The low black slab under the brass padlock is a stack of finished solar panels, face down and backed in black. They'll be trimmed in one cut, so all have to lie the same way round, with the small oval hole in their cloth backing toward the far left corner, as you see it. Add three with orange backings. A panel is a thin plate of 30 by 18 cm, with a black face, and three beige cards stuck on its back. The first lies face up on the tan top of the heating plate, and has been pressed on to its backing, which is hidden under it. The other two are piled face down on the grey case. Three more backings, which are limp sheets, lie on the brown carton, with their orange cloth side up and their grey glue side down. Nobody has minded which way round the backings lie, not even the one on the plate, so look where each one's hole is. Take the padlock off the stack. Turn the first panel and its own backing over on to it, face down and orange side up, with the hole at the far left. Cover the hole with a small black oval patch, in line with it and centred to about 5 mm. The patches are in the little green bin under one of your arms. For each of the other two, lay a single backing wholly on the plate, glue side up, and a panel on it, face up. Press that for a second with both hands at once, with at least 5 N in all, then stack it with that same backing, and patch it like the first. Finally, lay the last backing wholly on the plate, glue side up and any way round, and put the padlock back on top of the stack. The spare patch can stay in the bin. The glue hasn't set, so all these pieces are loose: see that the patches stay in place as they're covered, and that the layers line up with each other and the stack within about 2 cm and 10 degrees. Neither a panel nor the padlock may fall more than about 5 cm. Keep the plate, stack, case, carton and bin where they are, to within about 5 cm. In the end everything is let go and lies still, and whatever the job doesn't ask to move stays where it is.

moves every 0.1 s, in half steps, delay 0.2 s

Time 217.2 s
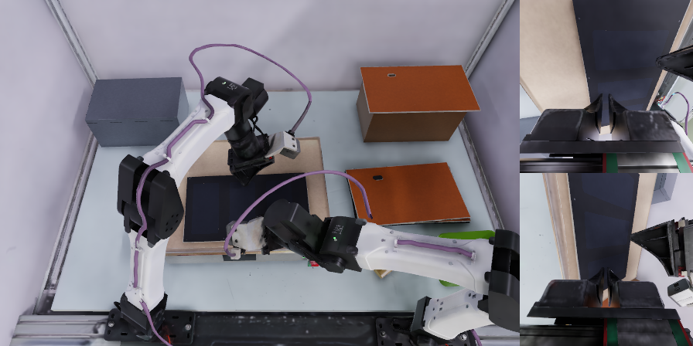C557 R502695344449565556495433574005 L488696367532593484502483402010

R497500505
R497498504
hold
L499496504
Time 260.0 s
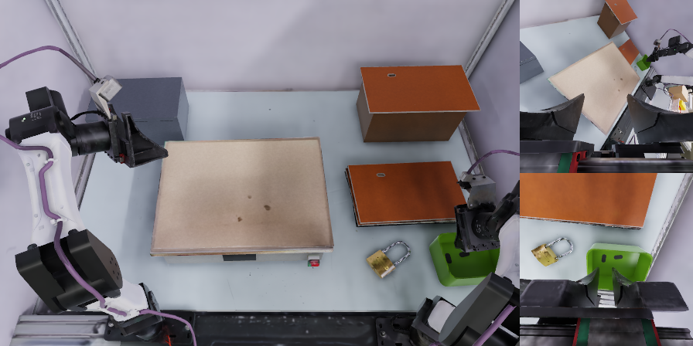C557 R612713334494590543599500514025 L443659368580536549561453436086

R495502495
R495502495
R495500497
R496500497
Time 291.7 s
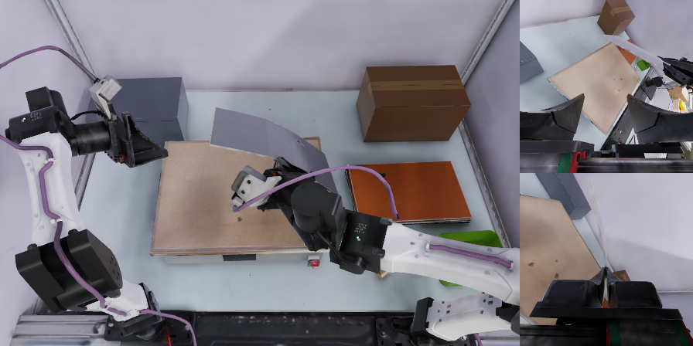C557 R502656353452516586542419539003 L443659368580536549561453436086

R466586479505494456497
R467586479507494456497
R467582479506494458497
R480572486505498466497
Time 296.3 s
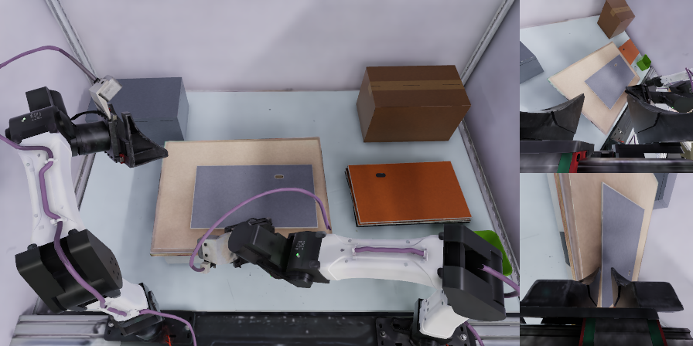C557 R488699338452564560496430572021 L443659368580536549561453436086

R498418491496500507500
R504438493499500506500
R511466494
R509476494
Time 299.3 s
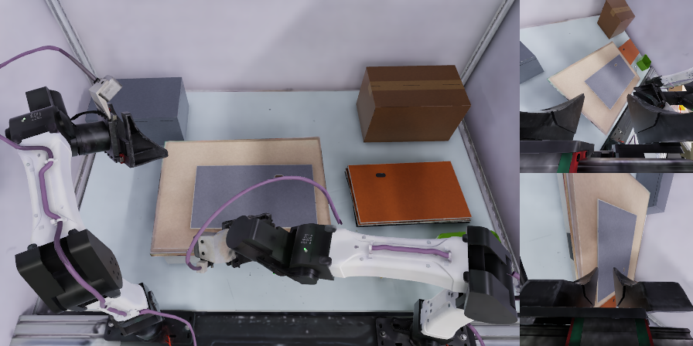C557 R490689335450567555495435576030 L443659368580536549561453436086

R613516484478482479507
R612524480477480475511
R613530478475480474510
R611530475475478474508
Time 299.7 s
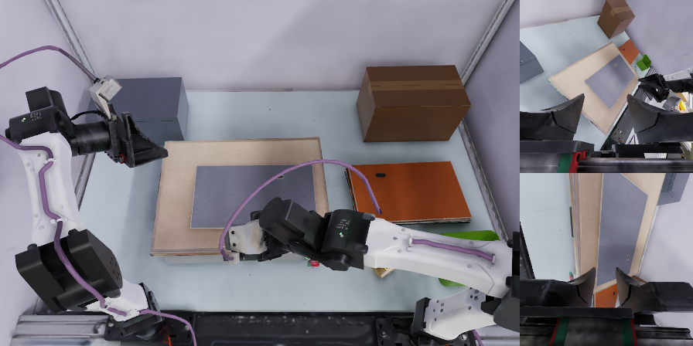C557 R505687335452574546489443581042 L443659368580536549561453436086

R613530476473478474511
R614532472473476474510
R610534469473476474507
R609544467472476476510
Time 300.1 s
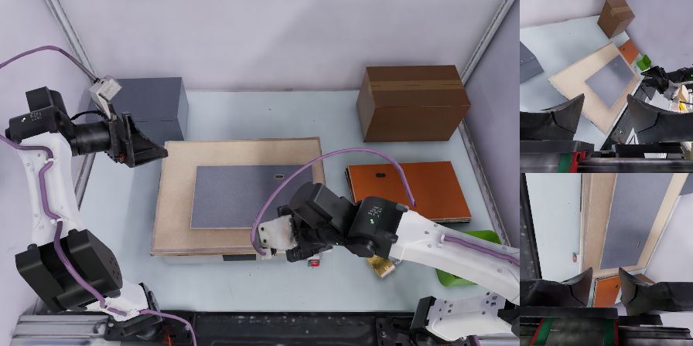C557 R521689335457584534479454586059 L443659368580536549561453436086

R607550464472476476510
R603552466472476478507
R599556465472474478507
R593558464471474480507
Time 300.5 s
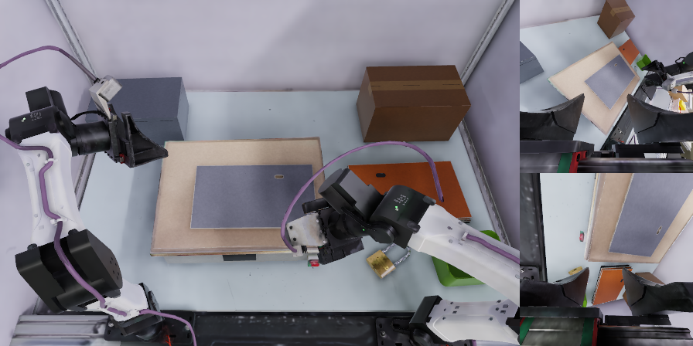C557 R536693334464591522470466589069 L443659368580536549561453436086

R591560461471474482505
R591562461473474482500
R589560461473474484500
R584556460474476487500
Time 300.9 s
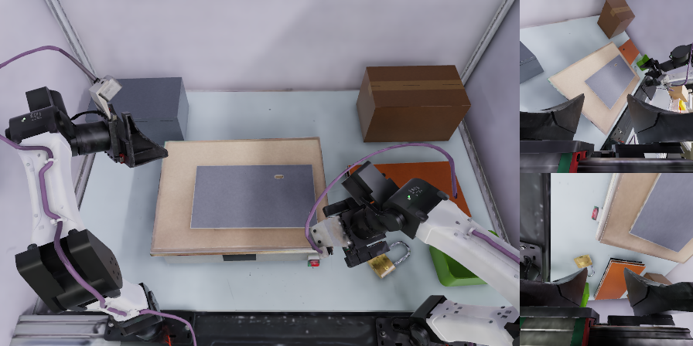C557 R550700334472595510463479590075 L443659368580536549561453436086

R561542461478478489500
R548538463479480492500
R542534464479480494500
R544538464479484494500
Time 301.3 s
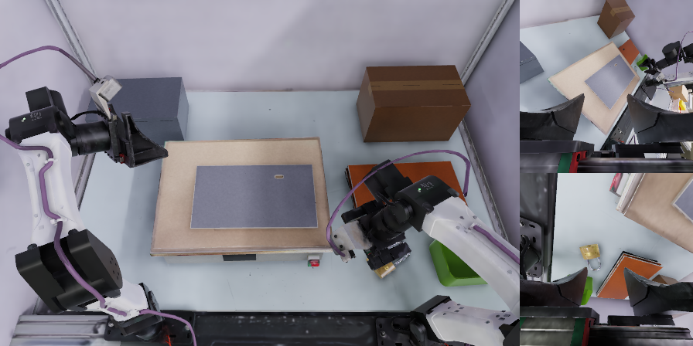C557 R560705333477597503456487589075 L443659368580536549561453436086

R542538464477486493500
R532534462479488494500
R528530463480488496500
R526528462480490496500
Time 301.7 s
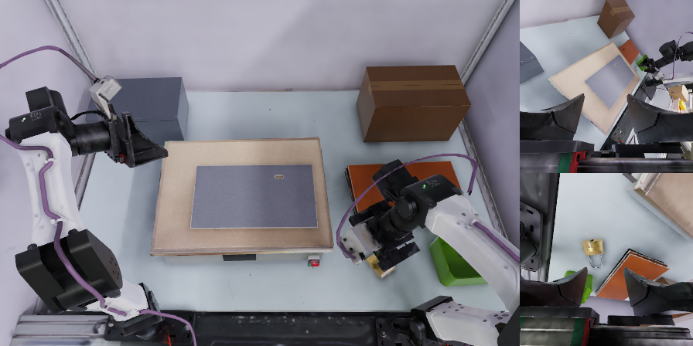C557 R565708333480598499453492588075 L443659368580536549561453436086

R526526462480492496500
R526526462480492496500
R524526462481492494500
R520522461482494496500
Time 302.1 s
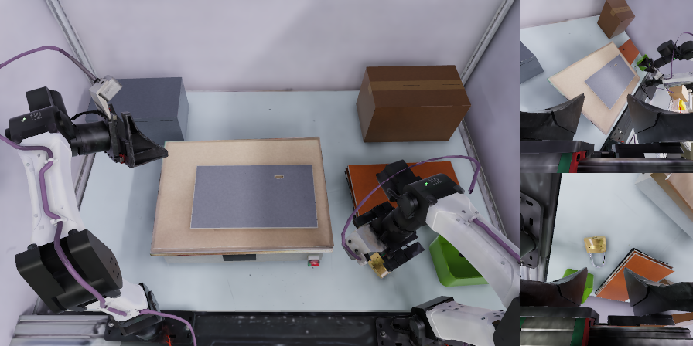C557 R567710333481598497451493587075 L443659368580536549561453436086

R516520462482494496500
R514518462484496497500
R513516464484496497500
R514516462484498497500
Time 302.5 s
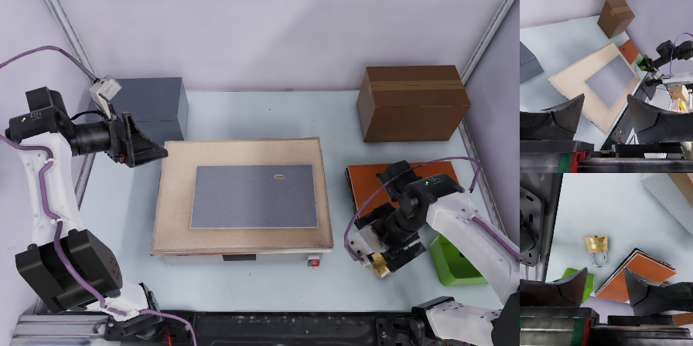C557 R569711333482598495449495586075 L443659368580536549561453436086

R513516464484498497500
R511514467486498497500
R507508477490498498500
R500502488
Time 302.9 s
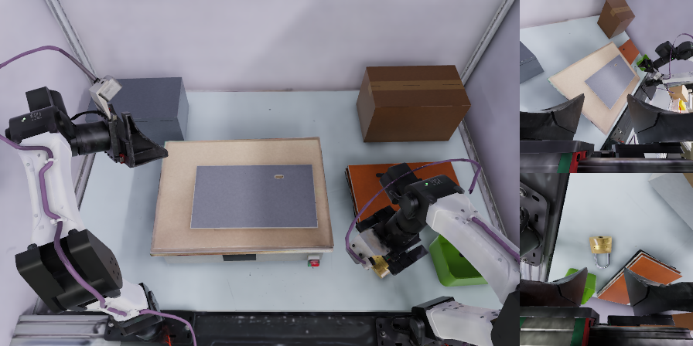C557 R570713330483598490449500586075 L443659368580536549561453436086

R499500496
hold
hold
hold
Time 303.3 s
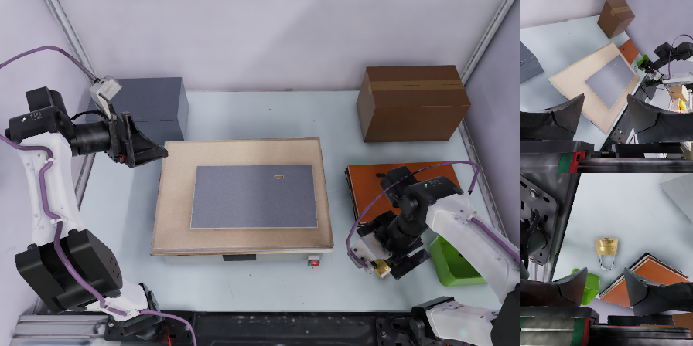C557 R571713328484598488448502585075 L443659368580536549561453436086

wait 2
R492528500
R488552498
R484568499502498502500
R482564509505500503500
R482538521511500504500
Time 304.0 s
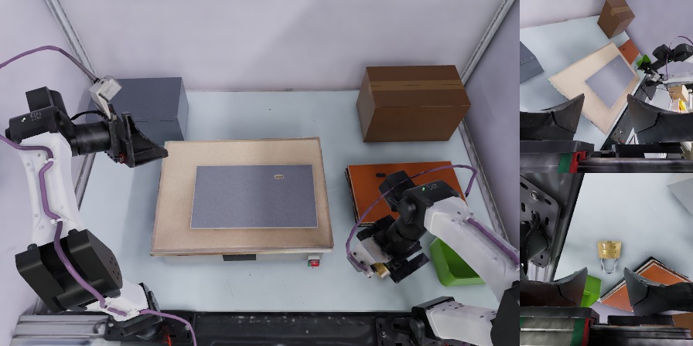C557 R571719325485598484447506585075 L443659368580536549561453436086

R483532523511502504500
R487526522511502504500
R490530518507504504500
R491526514505504503500
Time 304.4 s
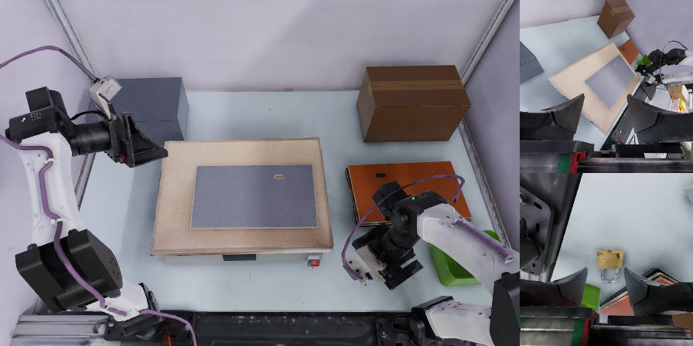C557 R569725325484598485446504584075 L443659368580536549561453436086

R491522516505502503500
R491518514508502502500
R493518515508502502500
R493518513506502501500
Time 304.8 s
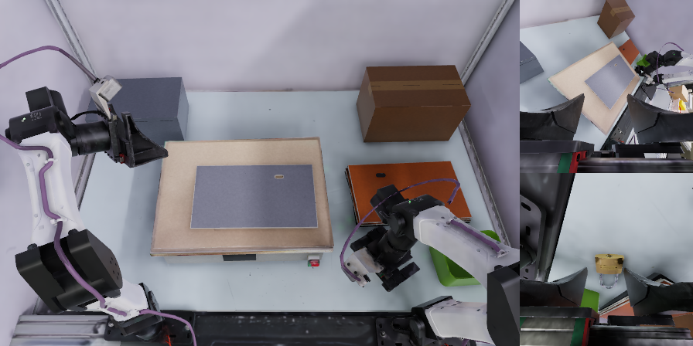C557 R569729326484598485446504584075 L443659368580536549561453436086

R493518513506502501500
R493512513506502501500
R493508513506502501500
R493502513506502501460
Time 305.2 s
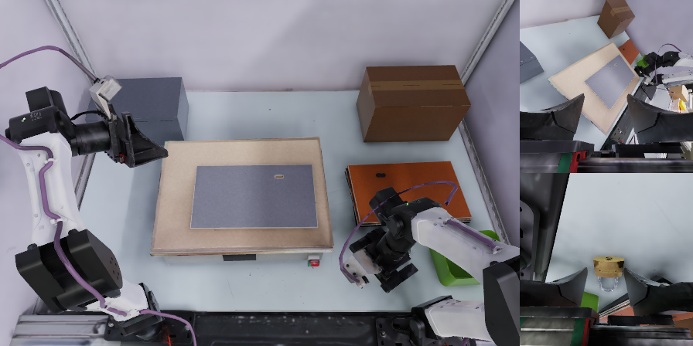C557 R569731326484598486446504584075 L443659368580536549561453436086

R494502511504502501460
R496502509504502501460
R496502507504502501460
R496502507504502501460
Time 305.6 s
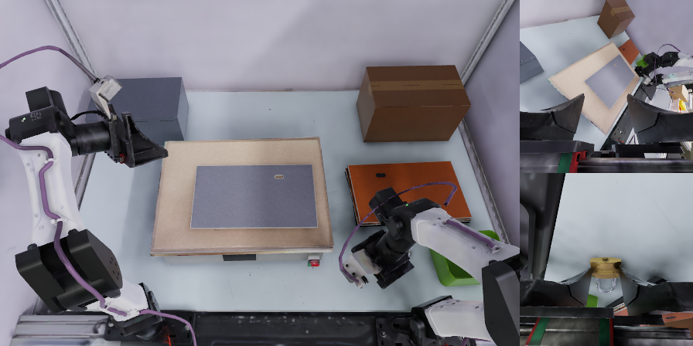C557 R569731326483598486446503584057 L443659368580536549561453436086

R494502507504502501460
R494502507
R496502507
R496502507
R496502507
R494502507
R496502507
R496502507
R496502507
R496460507
R496416509
R504390521504508501490
R509376538508514502490
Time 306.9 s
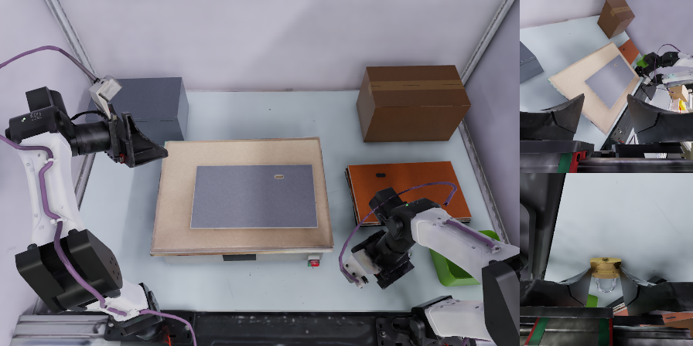C557 R569729326484598485446504584057 L443659368580536549561453436086

R528410553504524501490
R543446558498530498490
R541472551496526497490
R538484563498526498490
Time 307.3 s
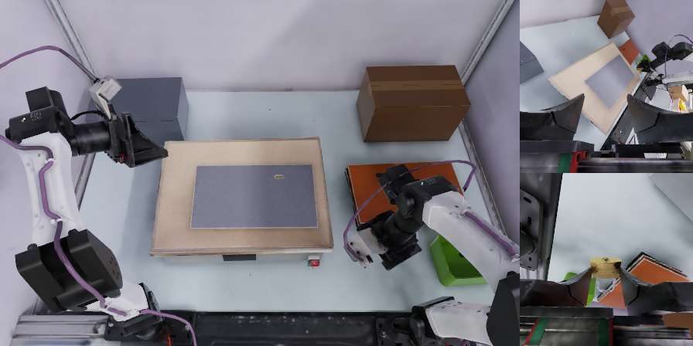C557 R572715334481598491456500590057 L443659368580536549561453436086

R536484575504526499490
R540484586506530499490
R542486594508532500490
R543488599511534498490
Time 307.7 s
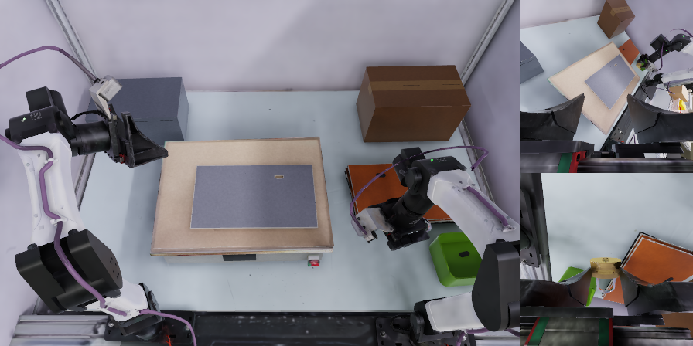C557 R577715341480597488467505594057 L443659368580536549561453436086

R543488600511534498490
R542488604513536498490
R544486605513538498490
R543486600513538498490
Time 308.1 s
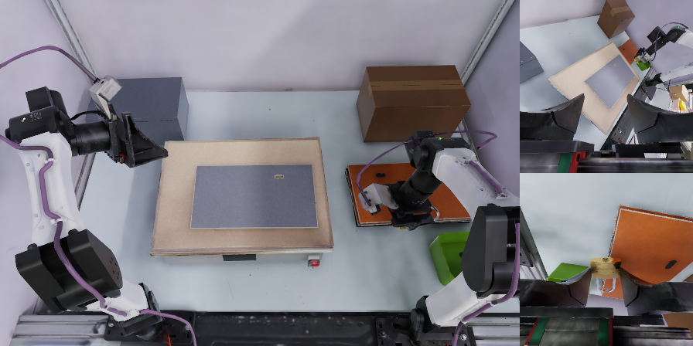C557 R584716353479597490484506598057 L443659368580536549561453436086

R542490596511538498490
R538492585511534498490
R532494576511530498490
R524490562511524498490
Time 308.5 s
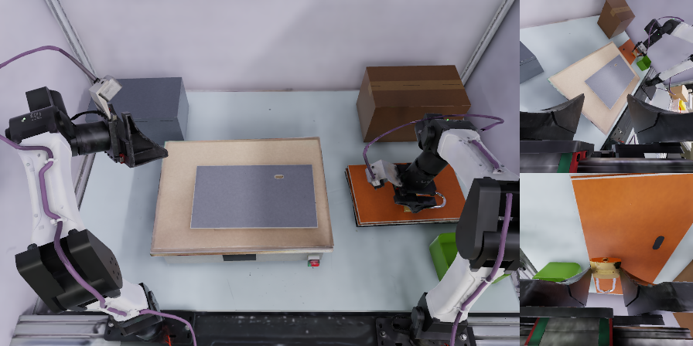C557 R590717365478597494500506600057 L443659368580536549561453436086

R520492553511520496490
R517494548513516496490
R516496544511514496490
R514494540511512496490
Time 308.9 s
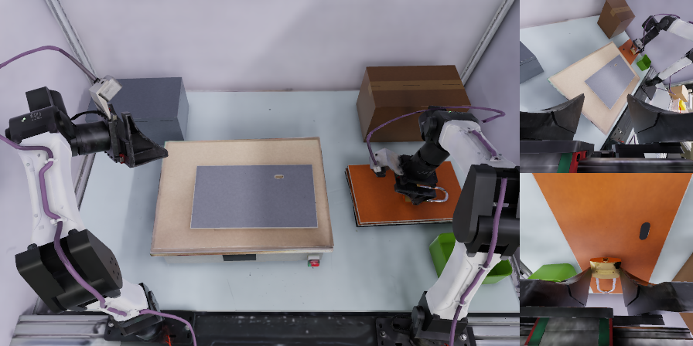C557 R593719370478597496508506599057 L443659368580536549561453436086

R513492537513510496490
R511492535513508496490
R512494531513508496490
R511498529513506496490
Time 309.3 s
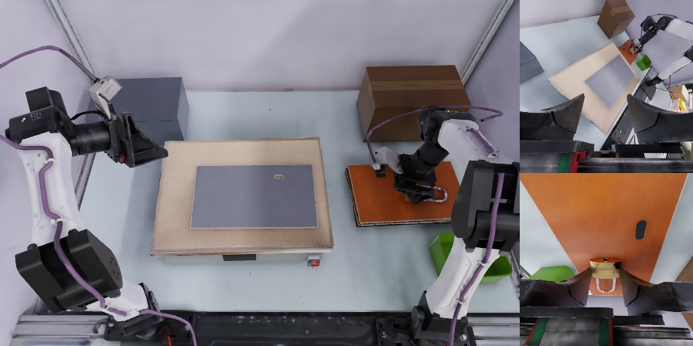C557 R593720372478598496511506599057 L443659368580536549561453436086

R511502527511506498490
R509504524511506498490
R508504520509506498490
R509504518507504497490
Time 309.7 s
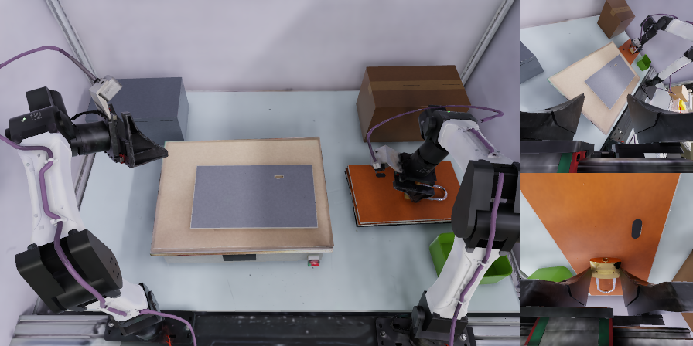C557 R594721373478598498512505599057 L443659368580536549561453436086

R509504518507504497490
R509504518507504497490
R509504518507504497490
R507504516507504497490
R505504513505504497490
R504504509
